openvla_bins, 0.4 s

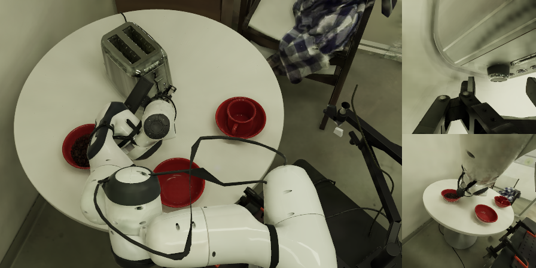R -125 -118 1531, -3 -29 96, 55 -80 -23, 64. Camera 1295, -1 -52 -85

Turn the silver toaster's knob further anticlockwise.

134 129 104 97 100 151 185
